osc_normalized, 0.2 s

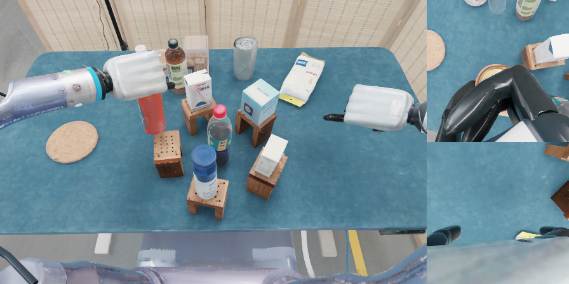R 381 -302 209, 26 -6 -96, 25 97 1, 95, tips -15 76 134, -22 158 138, -27 79 86, -39 82 70, -56 79 65. L 417 162 271, 41 15 -90, 27 -96 -3, 56, tips 11 91 121, 28 139 140, 30 80 88, 41 82 68, 57 79 64. Camera -3 -5 712, 54 3 -84, 3 -100 -2

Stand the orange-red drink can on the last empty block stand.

[0.030, -0.113, -0.066, -0.015, 0.003, 0.006, -0.98, 0.000, 0.000, 0.000, 0.000, 0.000, 0.000, 0.000, 0.000, 0.000, 0.000, 0.000, 0.000, 0.000, 0.000, 0.000, -0.203, -0.079, 0.012, -0.029, -0.050, -0.160, 0.78, 0.000, 0.000, 0.000, 0.000, 0.000, 0.000, 0.000, 0.000, 0.000, 0.000, 0.000, 0.000, 0.000, 0.000, 0.000]
